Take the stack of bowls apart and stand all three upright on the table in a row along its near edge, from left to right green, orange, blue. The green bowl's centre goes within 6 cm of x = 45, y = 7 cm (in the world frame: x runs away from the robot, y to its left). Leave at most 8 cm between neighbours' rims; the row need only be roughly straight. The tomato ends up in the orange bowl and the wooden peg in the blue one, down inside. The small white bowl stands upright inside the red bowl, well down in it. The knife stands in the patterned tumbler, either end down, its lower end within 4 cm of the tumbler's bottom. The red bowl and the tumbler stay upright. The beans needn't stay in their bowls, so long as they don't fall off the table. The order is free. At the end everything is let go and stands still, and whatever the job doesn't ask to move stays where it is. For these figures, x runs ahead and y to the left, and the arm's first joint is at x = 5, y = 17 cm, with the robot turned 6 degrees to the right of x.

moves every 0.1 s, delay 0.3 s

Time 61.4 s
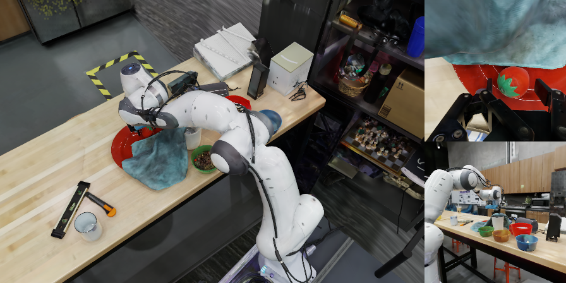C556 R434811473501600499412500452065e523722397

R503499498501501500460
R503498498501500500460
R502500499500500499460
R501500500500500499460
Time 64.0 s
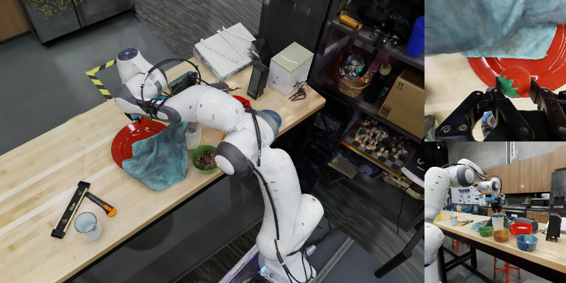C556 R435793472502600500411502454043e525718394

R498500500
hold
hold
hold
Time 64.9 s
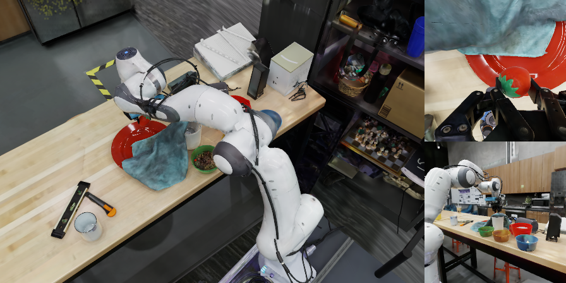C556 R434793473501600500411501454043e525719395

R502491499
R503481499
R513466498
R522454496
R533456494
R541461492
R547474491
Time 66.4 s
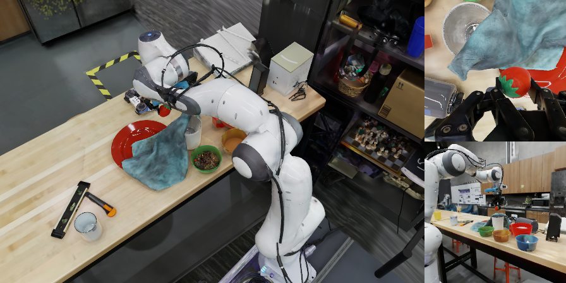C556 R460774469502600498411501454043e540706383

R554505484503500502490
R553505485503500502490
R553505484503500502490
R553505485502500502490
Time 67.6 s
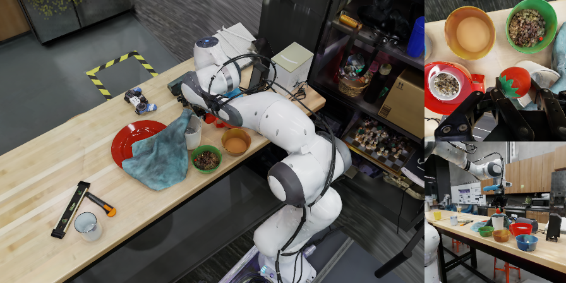C556 R503774461501600497412500453043e562699359

R545528490504500500490
R540536491504500499490
R536541493504500499490
R528546494504500499490
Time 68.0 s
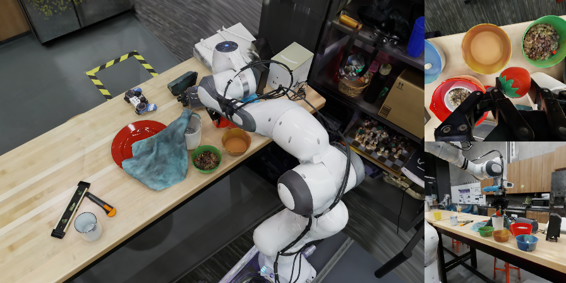C556 R515778458500600496411498454043e567699353

R522549495504499499490
R516551497504499498490
R512551498504499498490
R509549499504499498490
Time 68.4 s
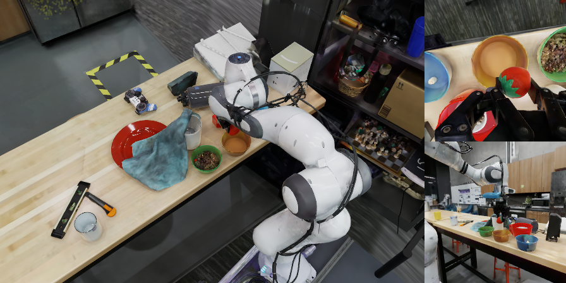C556 R522790456499600496411497454043e569699350

R508548501504499498490
R508538502504499498490
R508529503503499498490
R507518503503499498490
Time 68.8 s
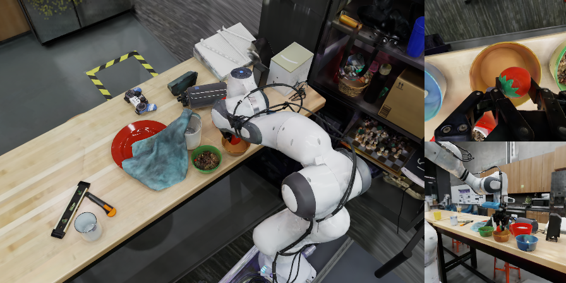C556 R523803455499600497411498454043e569699352

R507510504503499498490
R507506504503500498490
R507505504503500498490
R507505504503500498490
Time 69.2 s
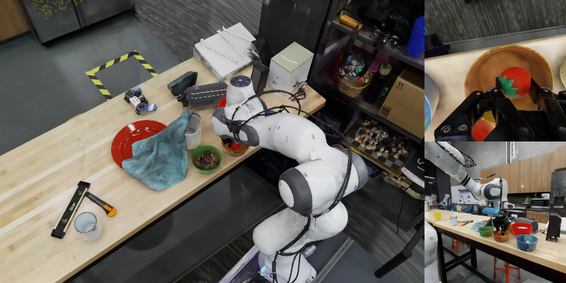C556 R523809455499600497411498454043e568699354

R507505503503500498490
R506505502503500499515
R504504500502500499515
R502502499501500500515
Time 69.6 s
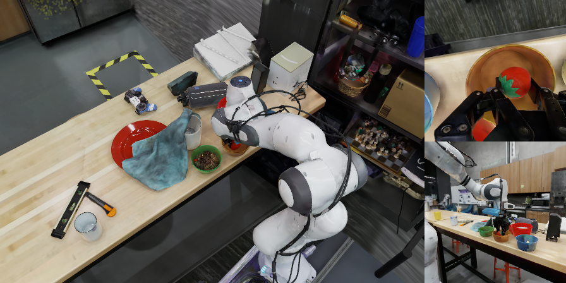C556 R524809455500600498411499454043e567699354

R500499499501500500510
R499498499
R499498499
R499498498
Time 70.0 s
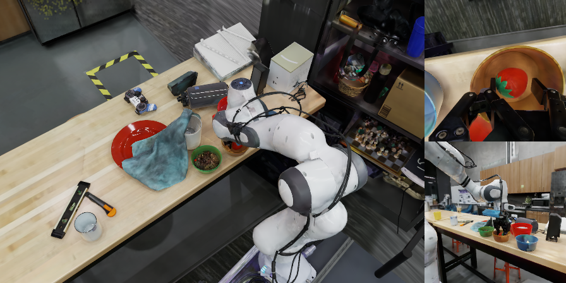C556 R525811456501600499412500453058e567699354

R500498498
R500498498
hold
hold
R500490500
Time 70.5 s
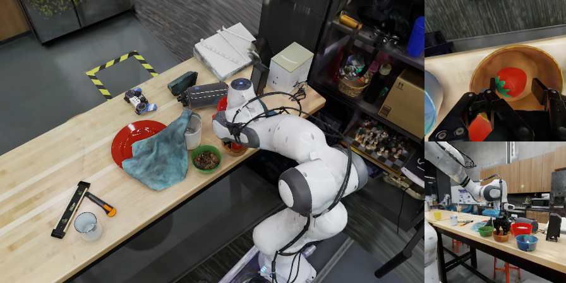C556 R525810456500600500412500453058e568699353

R500481500
R500458500499500500492
R500437500499500499492
R500421501499500499494
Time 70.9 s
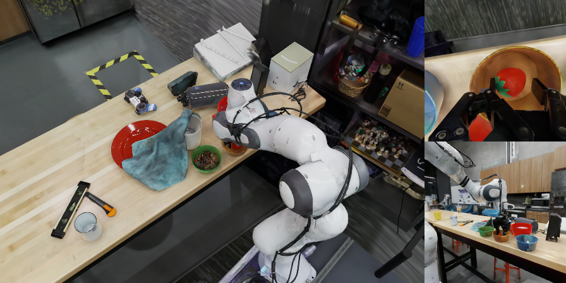C556 R525809456500600501412500453058e568699351

R500413501
R500413501
R500416502
R499432503
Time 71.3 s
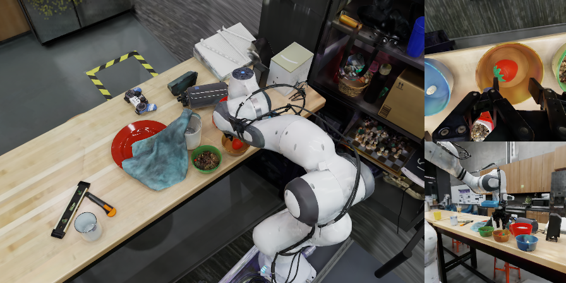C556 R525790455500600502412501453049e571700346

R498447504
R498470504497500499500
R497486504496500499500
R497495504496500499500
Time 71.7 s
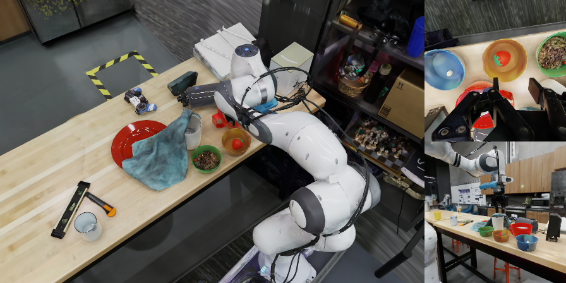C556 R526768455500600503412501453049e573701342

R497499504496500499500
R497499505497500499500
R497498505497500499500
R497498505
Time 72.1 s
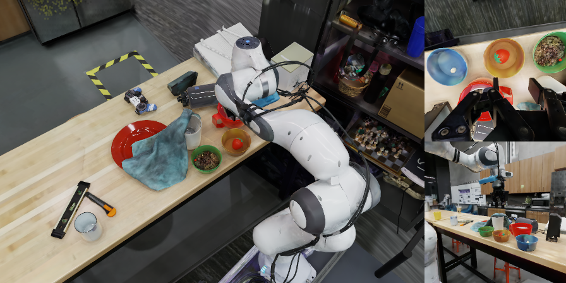C556 R526765454500600503411501454049e573701342

R497499504
R497499502
R498500500
R499499499
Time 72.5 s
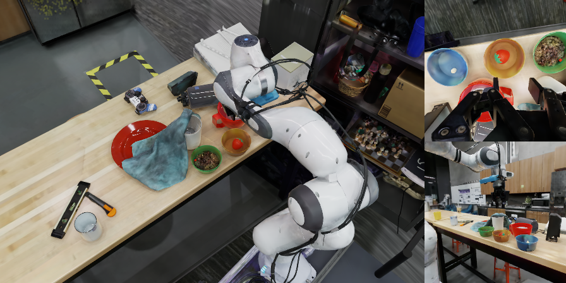C556 R526764456501600501411501454049e572700344

R499499498
R499499497
R499500497
R499500497
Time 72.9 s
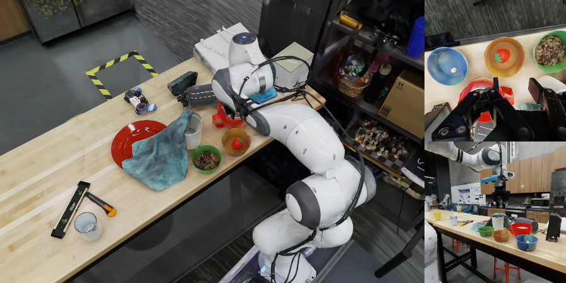C556 R525764456501600500411501454049e571700346

R500500497
R500500497
R500500498
R501501498
R501501498
R501502498
R501502499
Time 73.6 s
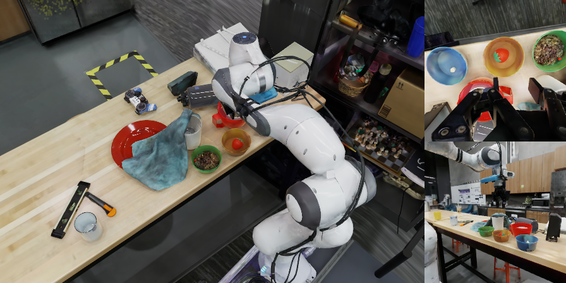C556 R525764456501600500411501454049e571700345

R501502499
hold
hold
hold
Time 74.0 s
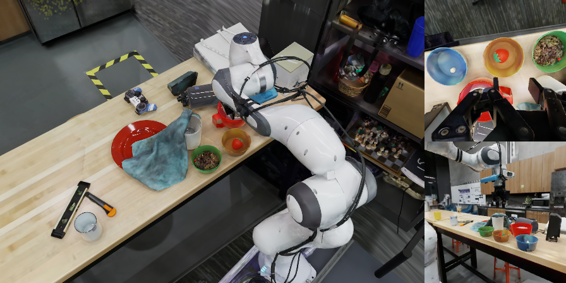C556 R525764456501600500411501454049e571700345

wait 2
R495502503e500500502
R483505506503498501500e499499505
R464510511506497501500e498498511
R440517514509495502500e496497518
R415523513511494503500e492496525
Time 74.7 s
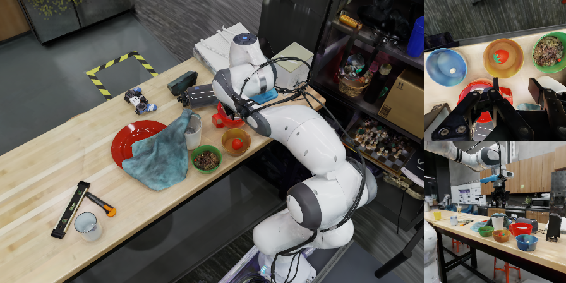C556 R525764456501600500411501454049e571700345

R394529509513492504500e487496531
R377532500515491506500e482496534
R365533486515489508500e477497534
R403525487511492506500e481498526
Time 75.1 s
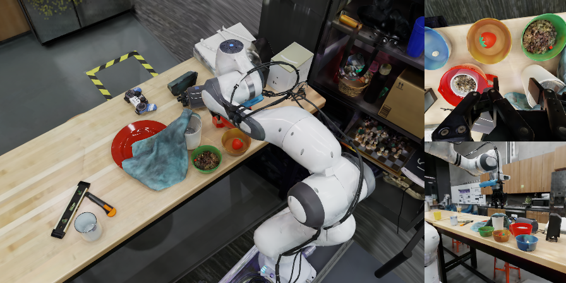C556 R504769458495599511415501448049e570699349

R399524474511491508500e478499524
R392523460511490512500e475500521
R375524436510487516500e470501520
R406521445507490511500e475501515
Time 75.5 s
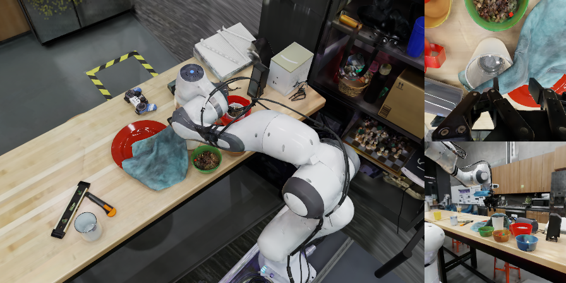C556 R469777452484596521421501439049e566699356

R408521432505489512500e472502513
R412519424504488514500e470503511
R410519407502487516500e468503508
R417520396500486516500e467504505
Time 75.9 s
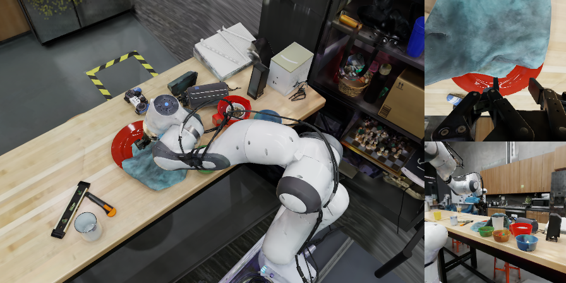C556 R437783433467591526430495429049e559699360

R432519401499487514500e470504503
R450515420498490511500e475504502
R468511448499494507500e481503501
R482506474500497504500e488502501
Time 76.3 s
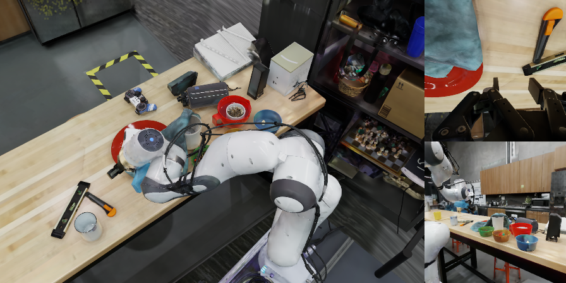C556 R413787403449584520442484420049e553699361

R490503492
R494502498
R495503499
R496503499
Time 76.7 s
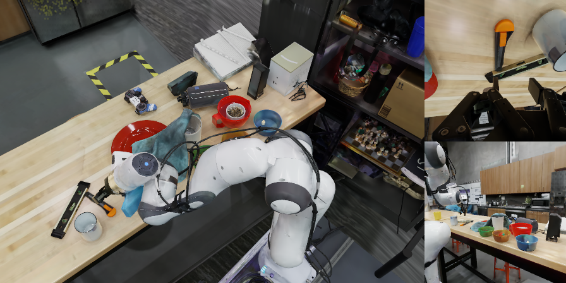C556 R406789391443581516448479417049e549700361

R496503499
R496504499
R496503499
R497502500
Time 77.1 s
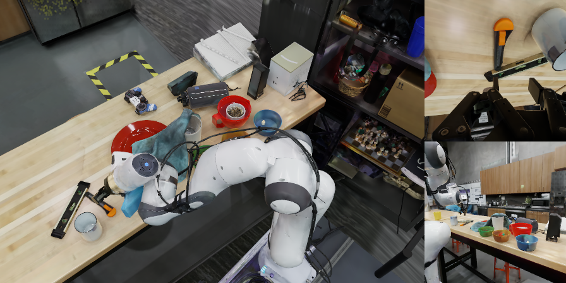C556 R406789390443580516448480417049e548700361

R497500500
R498499500
R498498500
R498498500
